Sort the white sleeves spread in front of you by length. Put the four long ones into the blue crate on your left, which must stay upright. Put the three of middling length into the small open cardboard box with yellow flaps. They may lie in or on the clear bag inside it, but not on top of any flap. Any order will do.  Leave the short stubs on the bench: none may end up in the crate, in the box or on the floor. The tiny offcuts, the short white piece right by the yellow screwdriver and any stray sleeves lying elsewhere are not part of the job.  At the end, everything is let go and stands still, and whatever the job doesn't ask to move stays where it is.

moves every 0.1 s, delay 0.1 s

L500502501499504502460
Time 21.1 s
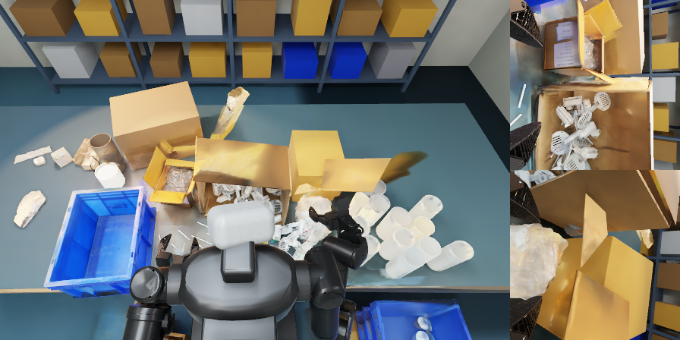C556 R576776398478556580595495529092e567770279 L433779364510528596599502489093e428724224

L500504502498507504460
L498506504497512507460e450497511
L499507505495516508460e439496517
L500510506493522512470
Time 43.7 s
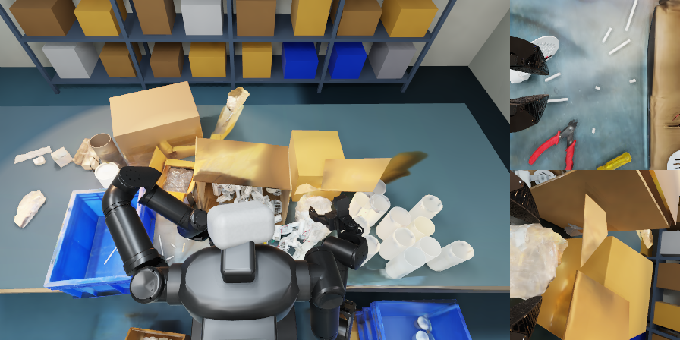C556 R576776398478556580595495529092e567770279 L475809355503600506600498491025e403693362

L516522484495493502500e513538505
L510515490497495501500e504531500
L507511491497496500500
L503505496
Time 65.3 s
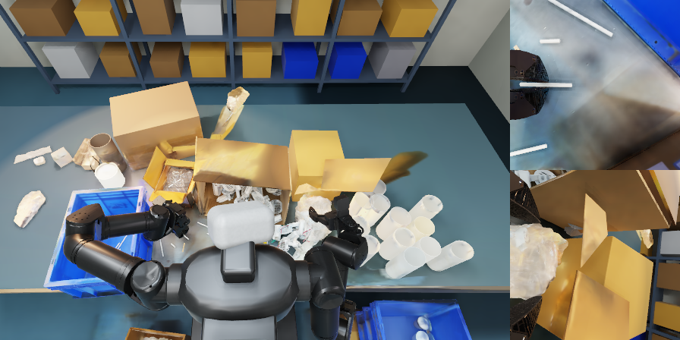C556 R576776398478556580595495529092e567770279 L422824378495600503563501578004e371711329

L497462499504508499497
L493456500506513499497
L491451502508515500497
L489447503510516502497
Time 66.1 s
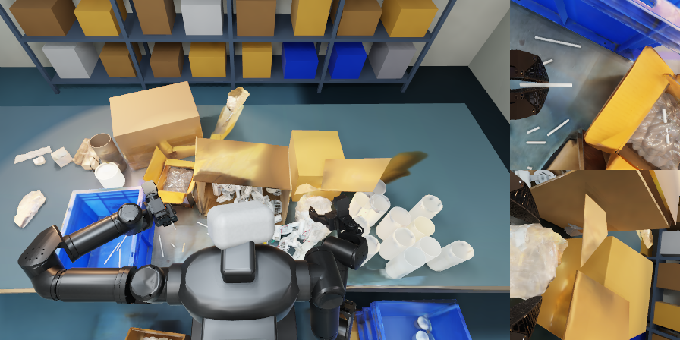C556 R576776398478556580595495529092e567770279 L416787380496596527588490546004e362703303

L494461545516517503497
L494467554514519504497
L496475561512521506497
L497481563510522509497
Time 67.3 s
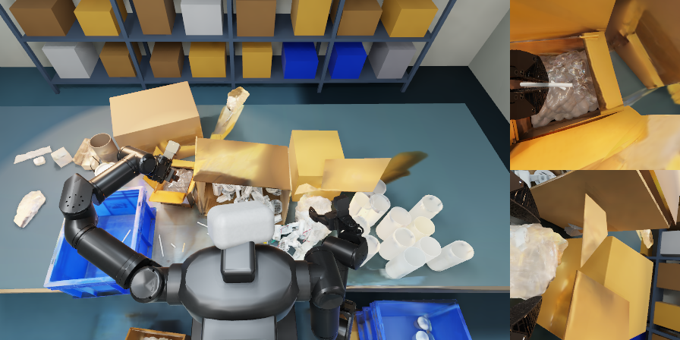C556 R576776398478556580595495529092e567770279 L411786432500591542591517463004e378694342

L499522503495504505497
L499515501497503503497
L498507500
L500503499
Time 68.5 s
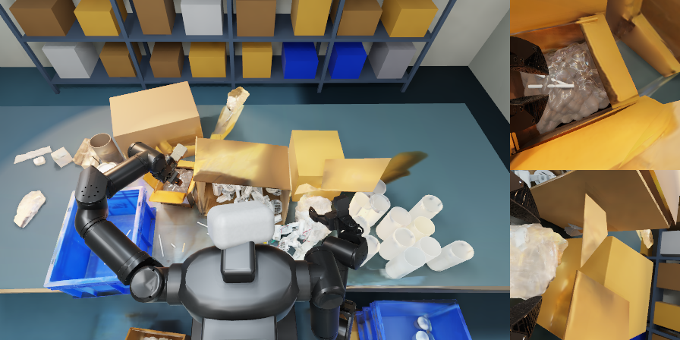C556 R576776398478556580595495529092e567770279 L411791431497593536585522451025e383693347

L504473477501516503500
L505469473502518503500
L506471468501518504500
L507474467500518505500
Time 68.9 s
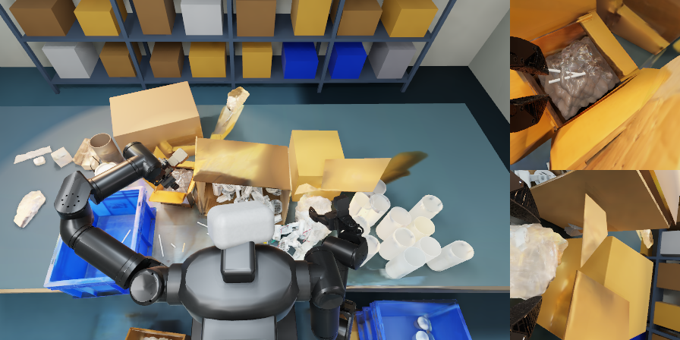C556 R576776398478556580595495529092e567770279 L412781422501593537570526433025e376688338

L508482462499519506500
L508488458498518506500
L510497452495519507500
L510501451495520509500
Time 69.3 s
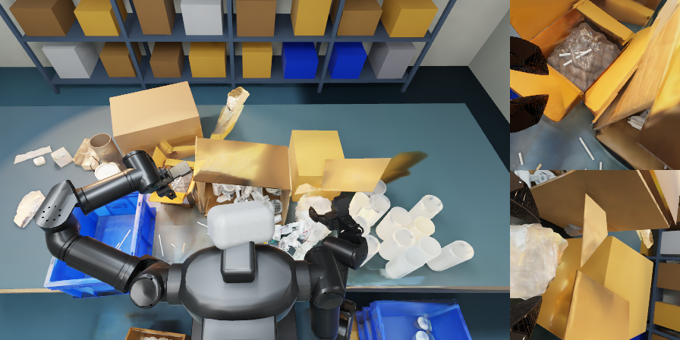C556 R576776398478556580595495529092e567770279 L415775406502594534547529417025e371685330

L513511450494521510500
L515519450493522510500
L518532458492524511500
L521541466492524511500
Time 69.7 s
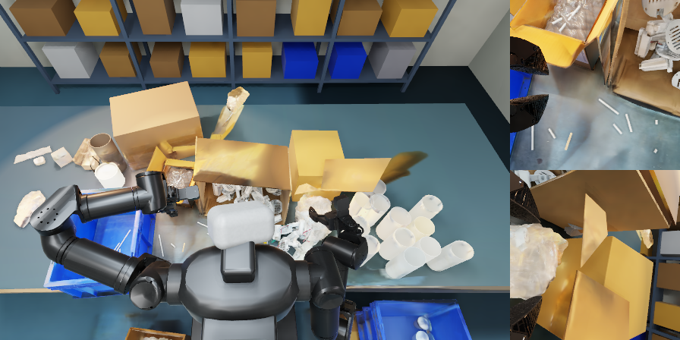C556 R576776398478556580595495529092e567770279 L421780388498597526516526405025e372683329

L525548481491522509500
L526550494491520508500
L525548506492516508500
L526545511492514507500
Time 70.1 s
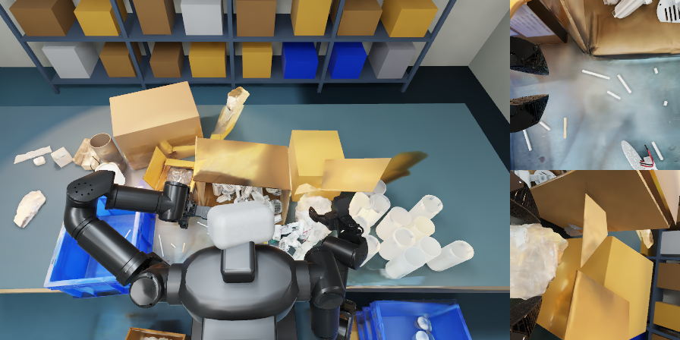C556 R576776398478556580595495529092e567770279 L432798383492598517484515403025e384683346

L525537515493513507500
L521532514494511507500
L518524513496509505500
L514519511497507504500
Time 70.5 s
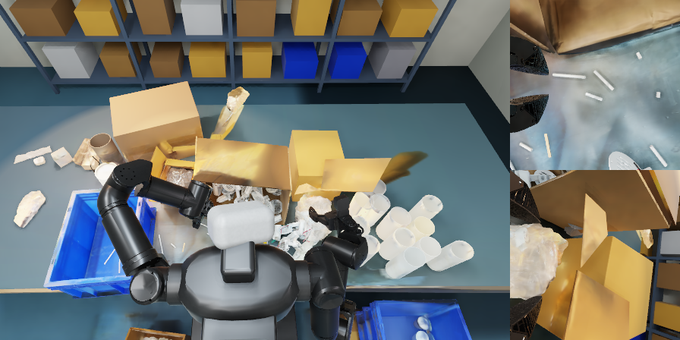C556 R576776398478556580595495529092e567770279 L442812389486599509466504406025e402687361

L509512508498504503500
L506508505499503502500
L502504502
hold
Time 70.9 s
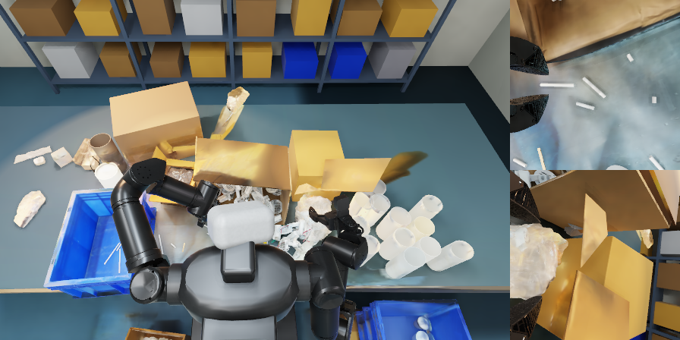C556 R576776398478556580595495529092e567770279 L445817392483598508460501408025e410690365

hold
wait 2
L500506500
L500512500
L500517500
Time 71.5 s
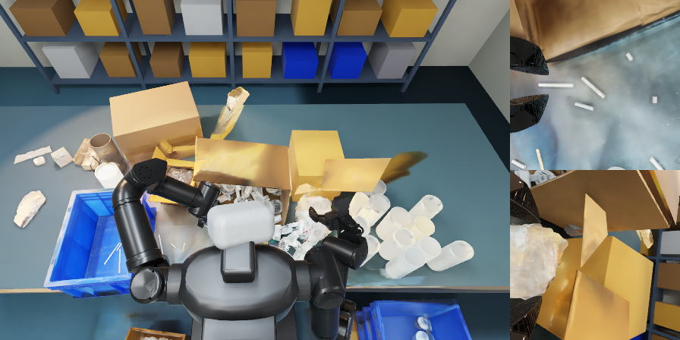C556 R576776398478556580595495529092e567770279 L445818392483598508460500408025e411691365

L500519500
L500517500
L500513499
L500508500
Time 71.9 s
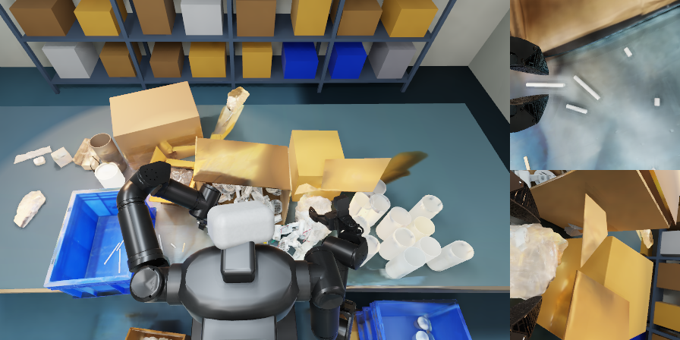C556 R576776398478556580595495529092e567770279 L445825392483598507460500408025e412695366

L500505500
L500502501
hold
hold
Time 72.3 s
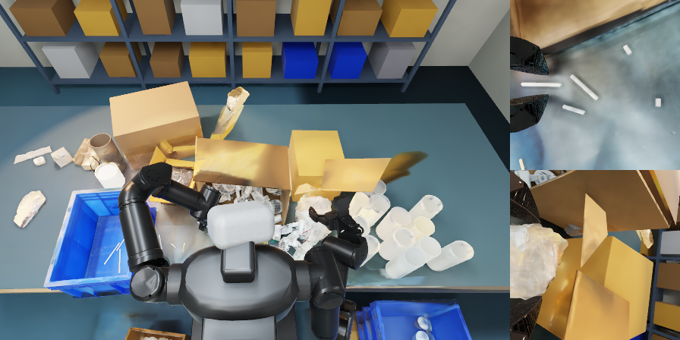C556 R576776398478556580595495529092e567770279 L445827392483598507460500408025e413697366

hold
L500500500500500500475
L500500501500500500475
L500500501500500500483
hold
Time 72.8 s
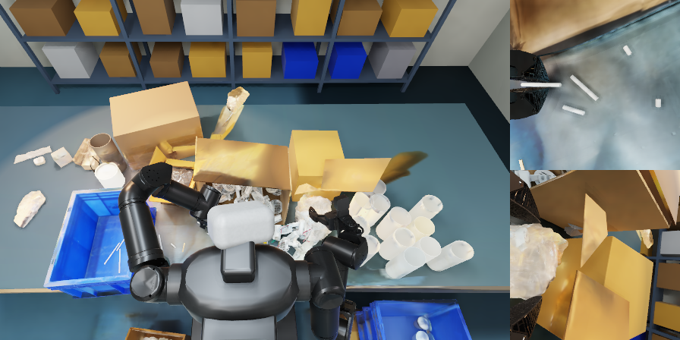C556 R576776398478556580595495529092e567770279 L445827392483598507460500408004e413697366

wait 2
L500494498
L500488497
L499478495500498500497
L497471494501497499497
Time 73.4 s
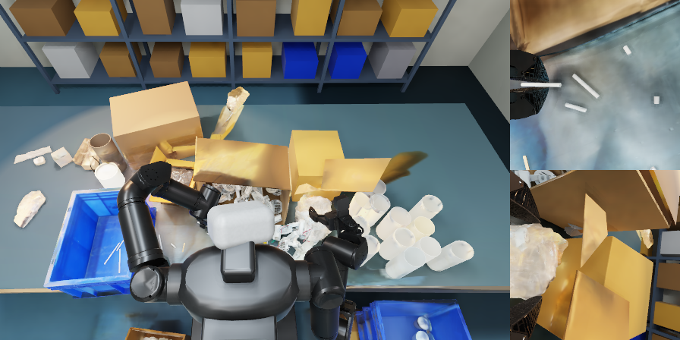C556 R576776398478556580595495529092e567770279 L445824391483598507460500408004e412694366

L492463489501495496497
L485458482501491494497
L477451484505489493497e445475466
L473447487507490493497e441477457
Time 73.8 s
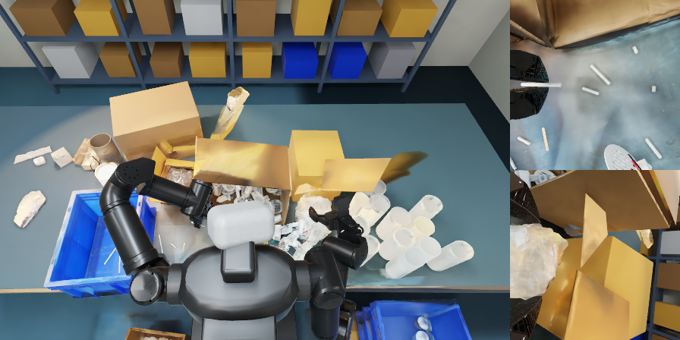C556 R576776398478556580595495529092e567770279 L440809385487599507470503405004e401684359

L471446491508489494497
L469447496508488495497
L468451509508484494497
L467454521507480494497
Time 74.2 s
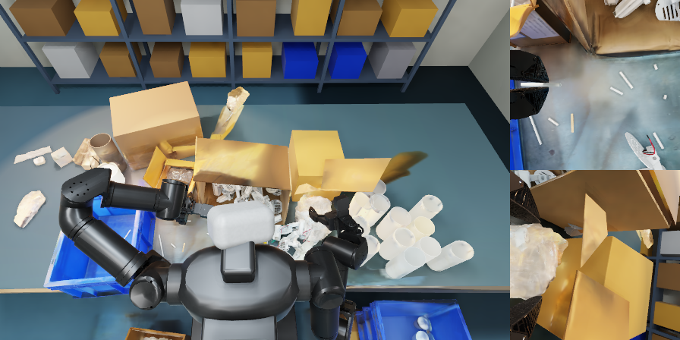C556 R576776398478556580595495529092e567770279 L428788382493598516487515402004e381676340

L470464537507479492497
L474473551508479491497
L479484556507480492497
L485491559507482492497
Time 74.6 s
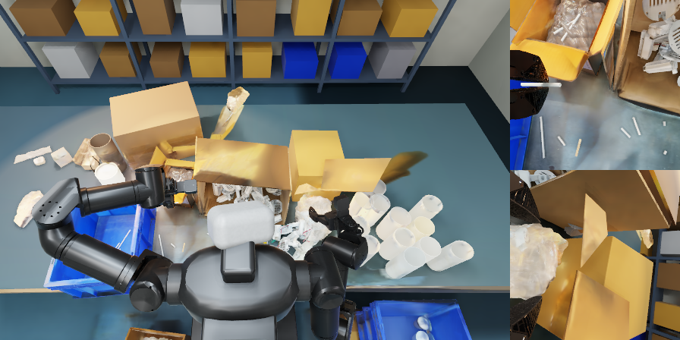C556 R576776398478556580595495529092e567770279 L416775397497597524517524405004e373677329

L491501555506483492497
L495508551505484491497
L499520544503485490497
L499528539501485490497
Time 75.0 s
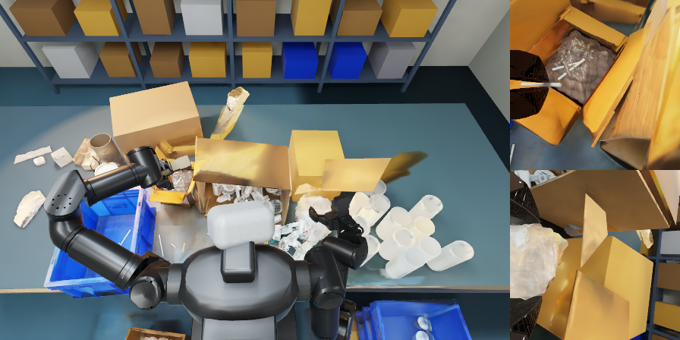C556 R576776398478556580595495529092e567770279 L412776419503594533542529414004e376680336

L501532530499488490497
L503530526499490490497
L503526519499492492497
L503521514499493494497
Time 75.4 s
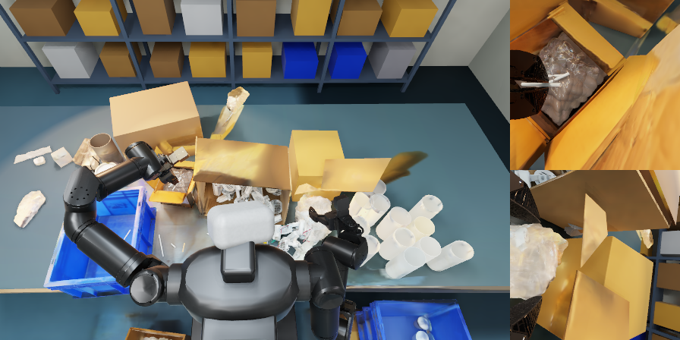C556 R576776398478556580595495529092e567770279 L413788431511594534560521423004e380688343

L503514509500495496497
L501509507500497497497
L501504503
hold
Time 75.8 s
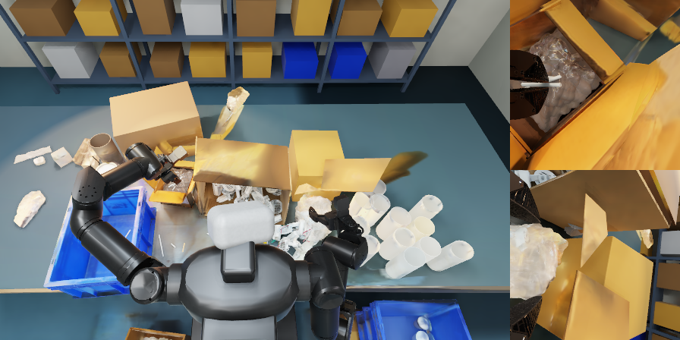C556 R576776398478556580595495529092e567770279 L414793435514593534565517426004e382691346

hold
hold
L501499500500500500517
L500499500500500500517
L499495496500504501514
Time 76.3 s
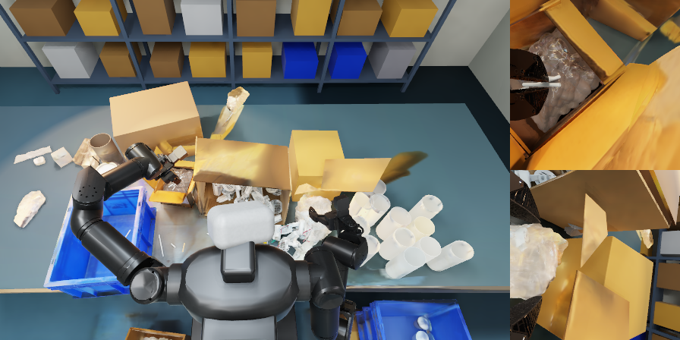C556 R576776398478556580595495529092e567770279 L414793435514593534565517426010e382691346

L499491493500507503506
L498485486500512505500
L497480480499516506500
L496475474499519508500
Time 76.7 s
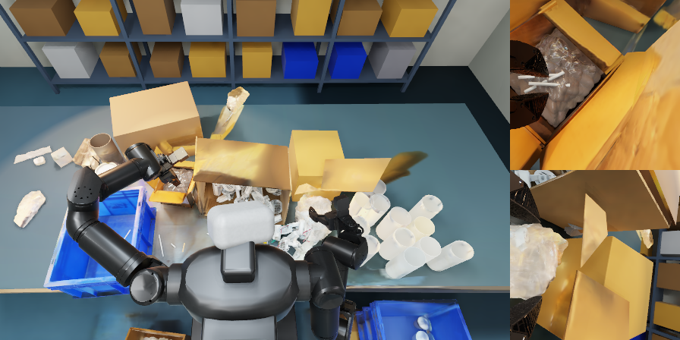C556 R576776398478556580595495529092e567770279 L414788431514594532554520418019e380688343

L496472471499522509500
L497474466498523509500
L497477464498522509500
L498485458497522510500
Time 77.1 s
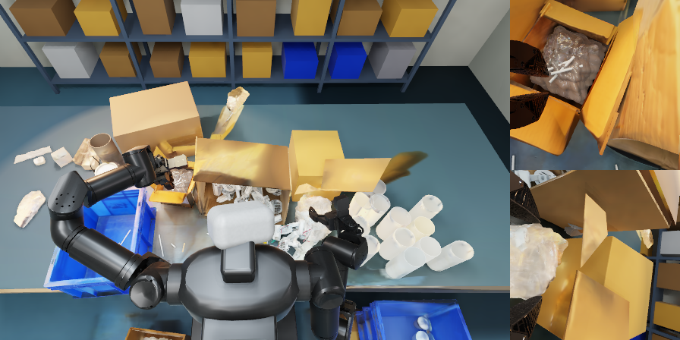C556 R576776398478556580595495529092e567770279 L412778419510596525522523405019e375681334

L498490455496523510500
L497497452495523510500
L496502451495522510500
L497512451495523510500
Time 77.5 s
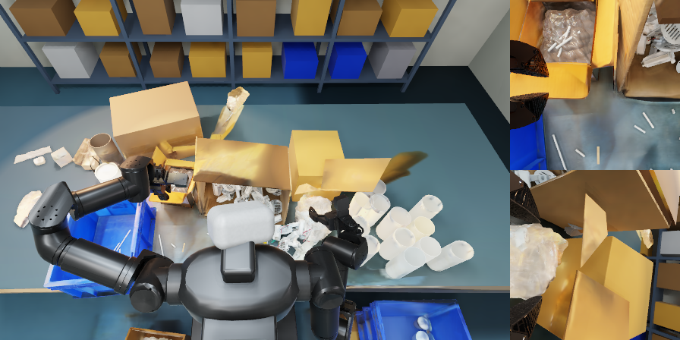C556 R576776398478556580595495529092e567770279 L411774401502599517486517402019e370678323

L497519453496524511500
L497531457496524510500
L497539460496525510500
L493544462496524509500
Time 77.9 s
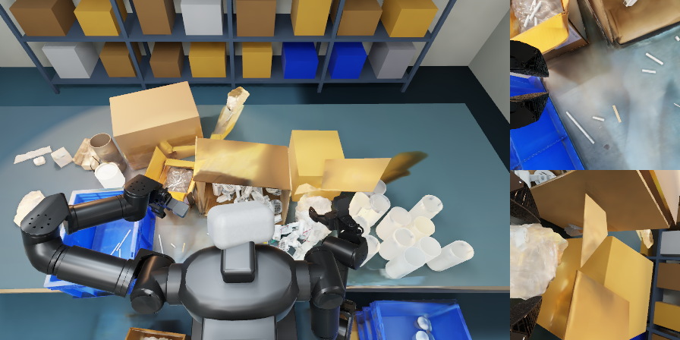C556 R576776398478556580595495529092e567770279 L410783385492599514451508413019e367679317

L492546463496524508500e501503506
L489546463495524507500e502505509
L489546461494524506500
L487540466494521506500
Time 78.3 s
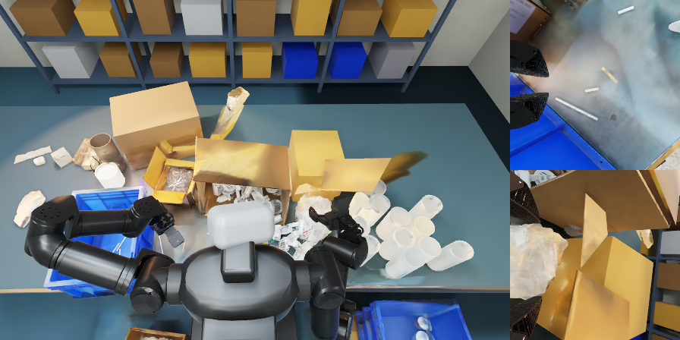C556 R576776398478556580595495529092e567770279 L408801372486598515422498437019e368679320

L486535469494518505500
L488527476496514504500
L489522479496511503500
L493515486497508502500
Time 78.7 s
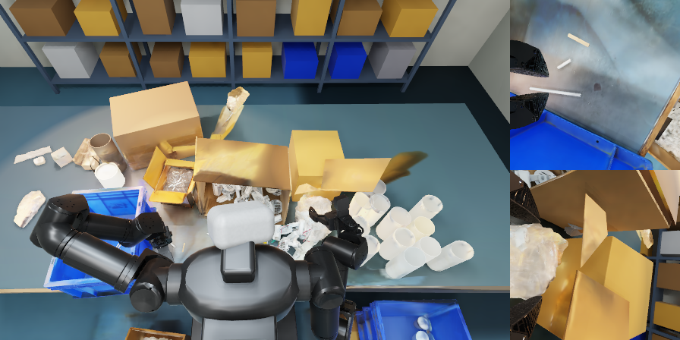C556 R576776398478556580595495529092e567770279 L404813362484598513409490459019e371680326

L494510491498505502500
L498505496
L499502498
hold
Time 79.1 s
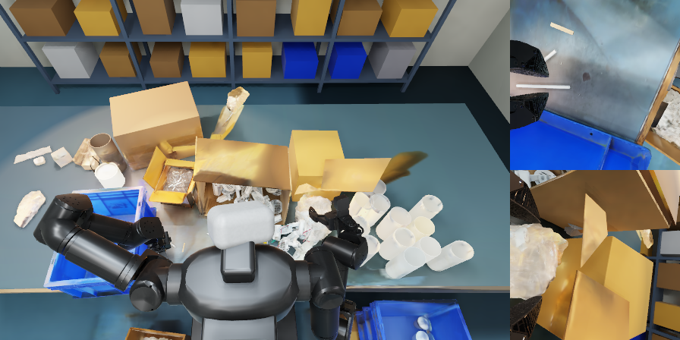C556 R576776398478556580595495529092e567770279 L402817358483598512407488465019e371681328

hold
L498506501
L496512501
L495517501
L495519502
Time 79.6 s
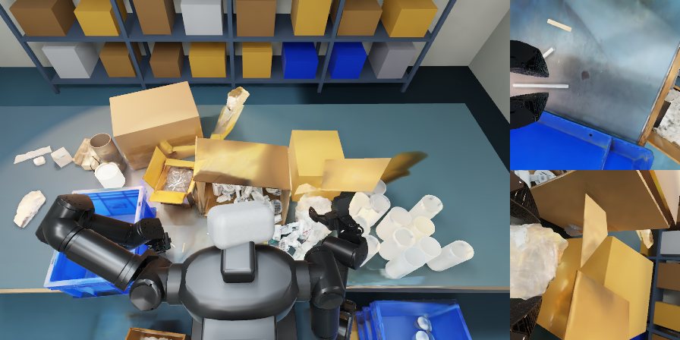C556 R576776398478556580595495529092e567770279 L401820359482598512407487465019e371683329

L496517502
L497513502
L498509501
L499506501
